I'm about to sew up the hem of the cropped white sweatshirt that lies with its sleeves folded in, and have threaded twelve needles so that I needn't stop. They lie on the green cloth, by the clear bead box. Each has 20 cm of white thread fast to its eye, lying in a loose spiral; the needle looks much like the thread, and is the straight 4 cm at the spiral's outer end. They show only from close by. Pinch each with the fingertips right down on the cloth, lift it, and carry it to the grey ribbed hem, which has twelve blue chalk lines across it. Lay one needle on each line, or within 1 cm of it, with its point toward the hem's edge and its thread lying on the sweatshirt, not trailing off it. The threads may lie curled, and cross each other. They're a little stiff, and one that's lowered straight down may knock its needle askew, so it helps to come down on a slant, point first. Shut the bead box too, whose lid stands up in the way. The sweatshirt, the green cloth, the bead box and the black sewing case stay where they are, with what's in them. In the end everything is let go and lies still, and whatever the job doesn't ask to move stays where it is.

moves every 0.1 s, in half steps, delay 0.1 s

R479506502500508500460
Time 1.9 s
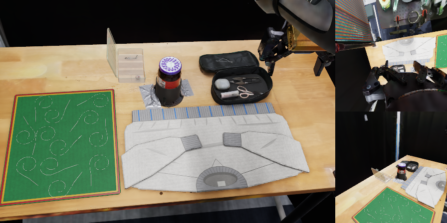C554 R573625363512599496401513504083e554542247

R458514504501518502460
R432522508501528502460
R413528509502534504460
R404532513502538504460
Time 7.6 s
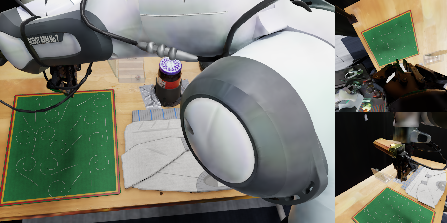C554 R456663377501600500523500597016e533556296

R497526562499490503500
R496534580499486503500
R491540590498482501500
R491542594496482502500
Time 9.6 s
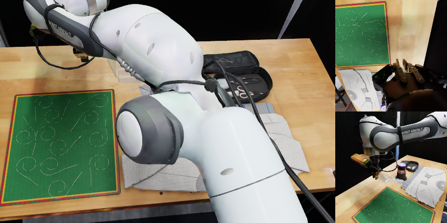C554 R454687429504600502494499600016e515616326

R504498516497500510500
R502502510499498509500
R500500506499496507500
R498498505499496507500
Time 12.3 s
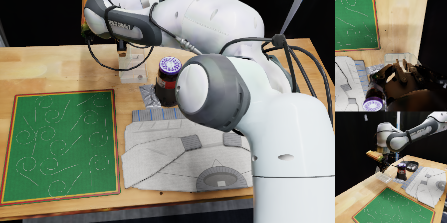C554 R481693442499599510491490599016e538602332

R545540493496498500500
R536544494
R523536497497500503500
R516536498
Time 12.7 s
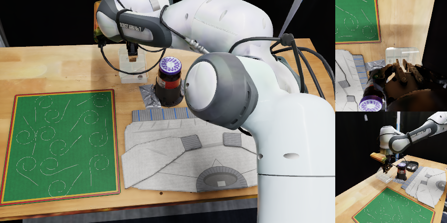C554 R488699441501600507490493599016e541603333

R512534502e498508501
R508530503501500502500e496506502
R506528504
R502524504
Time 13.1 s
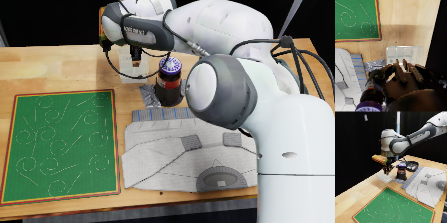C554 R491703441500600505491495599016e542604333

R498522505
R499522507
R499524509
R499522509
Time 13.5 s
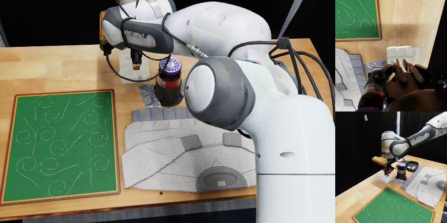C554 R491706440500600504490496599016e542606334

R499520509
R499520509
R499520509
R499520509
R500520506
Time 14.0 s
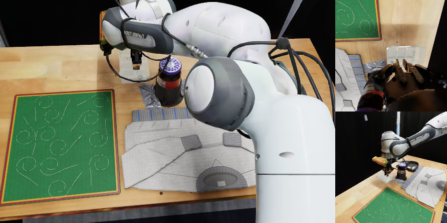C554 R491706440500600505490495599016e541606334

R500520506
R500520504
R500520504
R497498499496498500500
R496476495489496500500
R482454471487488499500
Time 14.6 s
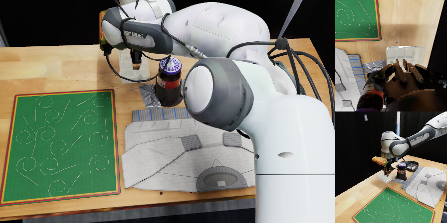C554 R490706440500600504490496599016e541606334

R467432451490480497500
R458424433493474499500
R459422420495470498500
R469428407496462495500
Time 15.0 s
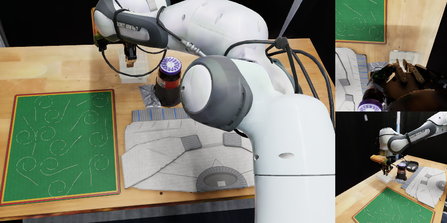C554 R484699437498600501480499598016e540603333

R477438397496456495500
R488456397498450494500
R497470402498448494500
R502486410500446496500
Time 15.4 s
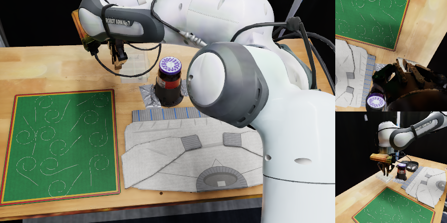C554 R476692425498600498459501591016e541593330

R505496418503444497500
R506504424505442496500e524434469
R507508428505442496500e520440470
R508510430507442495500
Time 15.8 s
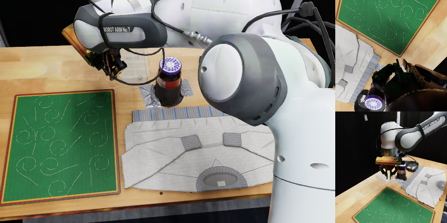C554 R473693415498600497435501576016e543587327

R509510432507442495500
R511510433507442495500
R512512435506442498500
R513514436506442498500
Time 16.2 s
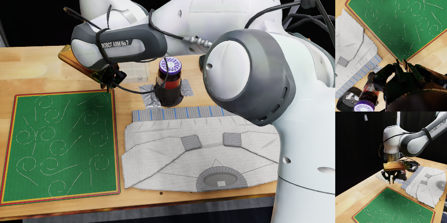C554 R471697407499600497416501554016e544584326

R514516438506442498500
R514518440506442498500
R513518441506442498500
R513518441506442498500
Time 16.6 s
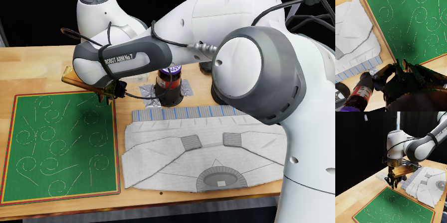C554 R471702399500600497404500528016e547583325

R512518443506444498500
R511510457506460498500
R510510466506468500500
R510508472506472500500
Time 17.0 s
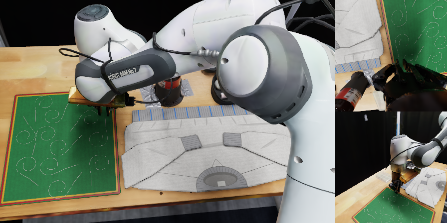C554 R470707392501600497400501504016e548582325

R509510475506476500500e504480488
R507508475504478500500e503482490
R510506481506482500500
R511506485506486498500
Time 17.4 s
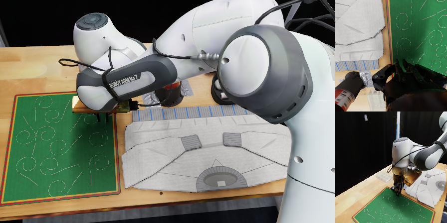C554 R470710389500600497400500493016e548582325

R511508489506490498500
R509510490506490498500
R508510493506492498500
R506508493506492498500
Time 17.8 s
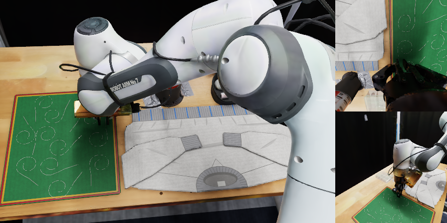C554 R470711387500600497401500488016e548582325

R505504496506494500500
R506500498506496500500
R506498498507496497500
R508498499507496497500
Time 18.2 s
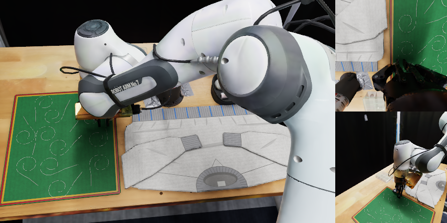C554 R470712387500600497401500487016e548583326

R507498497506496498500
R507496497
R508494499
R506492500
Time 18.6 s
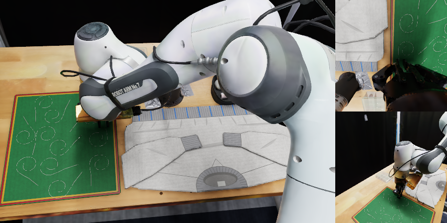C554 R470713387500600498401500485016e548583326

R506490500
R504492498
R502496499
hold
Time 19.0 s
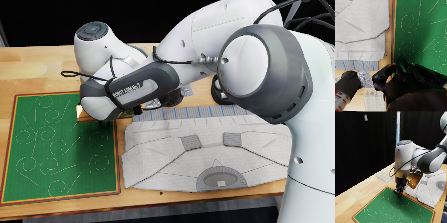C554 R471712387501600500401501485016e548582325

hold
hold
hold
hold
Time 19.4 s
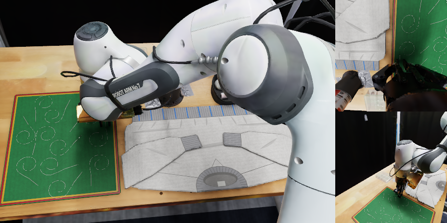C554 R471712387501600500401501485016e548581325

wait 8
R495508504
R493512509
R493520509
R494524511
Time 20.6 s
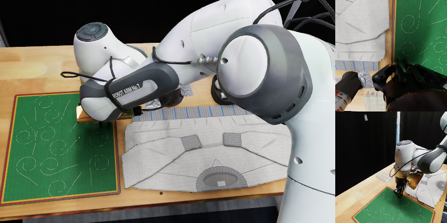C554 R471712386501600500401501485016e548581325

R494526511
R494526511
R495526509
R496526506
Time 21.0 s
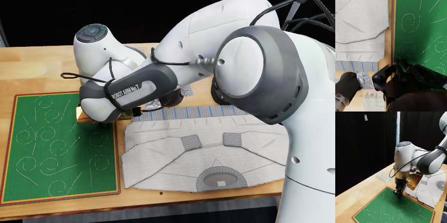C554 R471714387501600499401501485016e547582325

R498526505501500502484
R498526505501500502484
R500526504500500500487
R499526503
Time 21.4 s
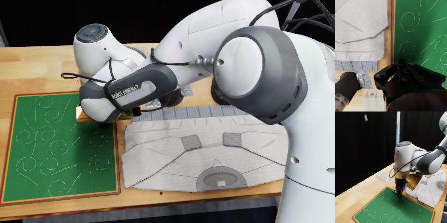C554 R471714387501600500401501486002e547582325

R498526501
R498526501
R498526501
R498526501
R498526501
R498526501
R498526501
R500508500
R501490497
R501454497
R500420496
R511376495
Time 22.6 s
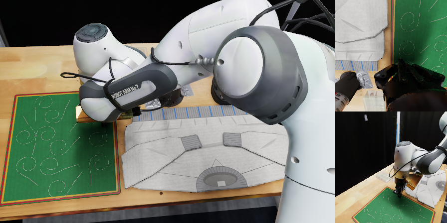C554 R470712388500600500401500486001e548581325

R529346491
R555336482498496496499
R576340474498494494499e532382398
R596352465499494492499e529384387
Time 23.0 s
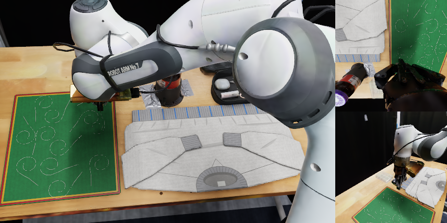C554 R470693389498600501401498488001e551572318

R605364461499494492499
R604378460499494492499
R600392459499494492499
R588410462499494492499
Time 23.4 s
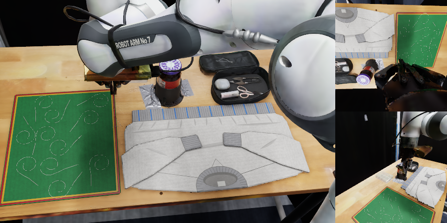C554 R480673387497600501401497488001e555559305

R576424465499494492499
R561442469499494492499
R550454473497496493499
R536470477497496493499
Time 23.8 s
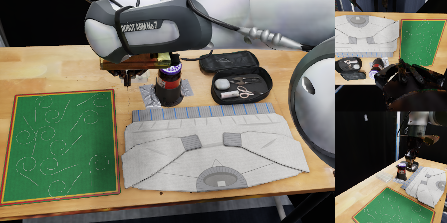C554 R489662385498600501401498488001e555552294

R527482481498494494499e483482464
R520488481498494494499
R517492484497494497499
R519492488498496496499
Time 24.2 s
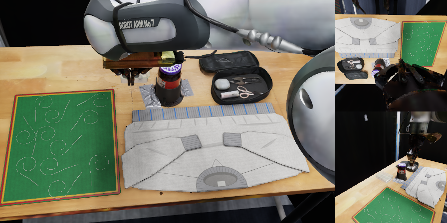C554 R491660384499600501401499488001e554550291

R518492491498496496499
R516492491
R512492493
R507496495
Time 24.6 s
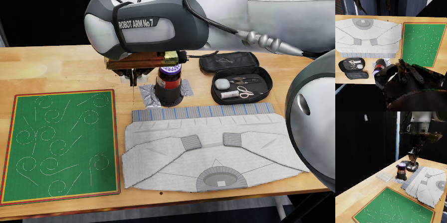C554 R492659383500600501401500486001e553549289

R501498497
hold
hold
R496500500
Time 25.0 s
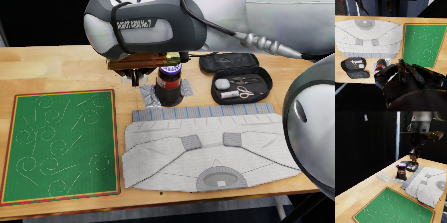C554 R493659383501600501401501486001e552548288

R496500500
hold
hold
hold
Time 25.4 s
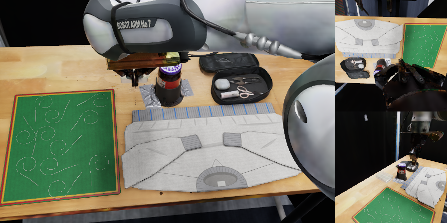C554 R493659382501600501401501486001e552548288

hold
hold
hold
hold
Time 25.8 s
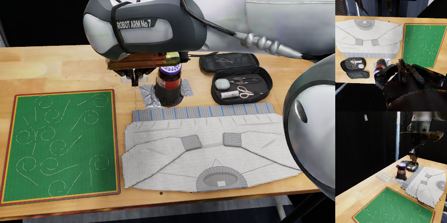C554 R493659382501600501401501486001e552548288

hold
hold
hold
hold
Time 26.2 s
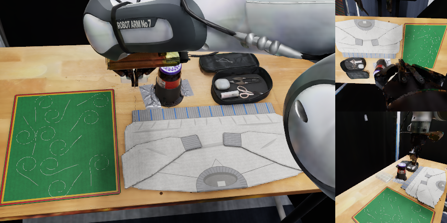C554 R493659382501600500401501486001e552548288

hold
hold
hold
hold
hold
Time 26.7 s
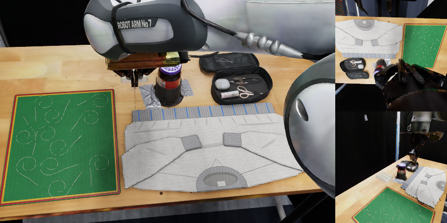C554 R493659382501600500401501486001e552549288

hold
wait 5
R520502496
R540502492
R568502485
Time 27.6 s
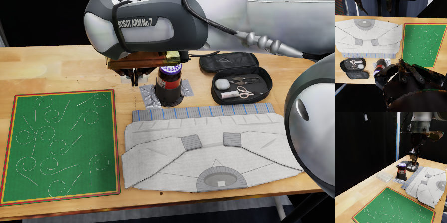C554 R493659383500600500401500486001e552548287

R589502481
R603500477504498494499
R609500475508498493499
R609498475510498492499
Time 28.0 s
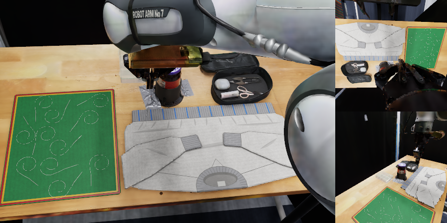C554 R503659381497600496401496487001e551547282

R611498476511498489499
R616498478511500489499
R615496479511500491499
R615496481510500492499
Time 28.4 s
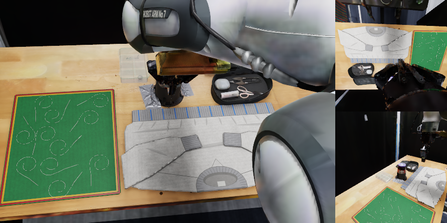C554 R517659377497600496401497486001e545544274

R615496481510500492499
R613496480510500494499
R610496479510498494499
R608496480509498494499
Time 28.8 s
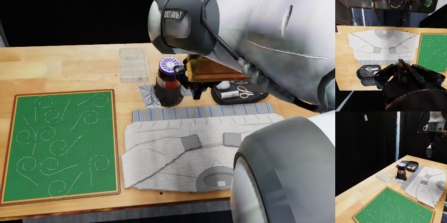C554 R532659374498600496401498487001e541544268

R608496478509500494499
R606496479509500494499
R606496479509500494499
R606496479509498494499
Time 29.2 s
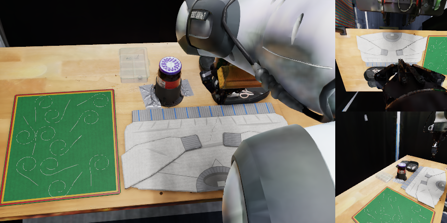C554 R546659372499600497401498487001e540544265

R605496477509498494499
R603498477507500495499
R603498477507500495499e505498481
R604502484507500495499
